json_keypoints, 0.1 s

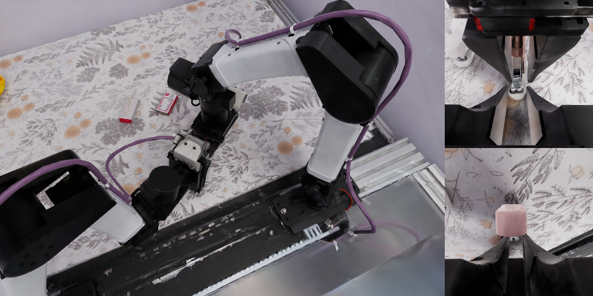R 208 -124 39, 0 -1 -100, -79 -61 0, 22. L 197 -102 18, 58 -77 -26, -80 -60 0, 27. Camera -124 -12 690, 43 -19 -88, -41 -91 0
{"right": {"points": [208.0, -122.9, 158.6, 224.9, -110.8, 38.6, 191.7, -136.4, 38.7]}, "left": {"points": [127.6, -8.9, 49.5, 178.2, -115.7, 18.2, 215.7, -87.6, 18.0]}}

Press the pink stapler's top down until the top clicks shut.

{"right": {"points": [209.6, -122.3, 171.6, 227.4, -109.5, 51.7, 194.0, -135.3, 51.4]}, "left": {"points": [127.5, -9.0, 49.5, 184.3, -111.2, 18.2, 209.6, -92.1, 18.0]}}
